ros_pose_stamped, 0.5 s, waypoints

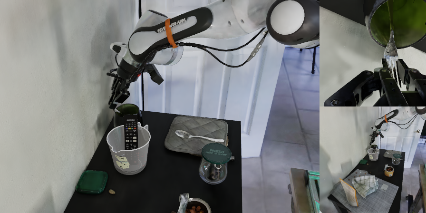R 740 -307 142, 42 22 -88, -47 88 0, 22. Camera 378 588 785, 18 -80 -57, -98 -21 0
pose: {position: {x: 0.7405, y: -0.3068, z: 0.1417}, orientation: {x: -0.237, y: 0.940, z: 0.059, w: 0.238}}
gripper: {position: 0.0221}

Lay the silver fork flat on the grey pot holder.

pose: {position: {x: 0.7302, y: -0.2993, z: 0.2589}, orientation: {x: -0.225, y: 0.950, z: 0.051, w: 0.212}}
gripper: {position: 0.0000}
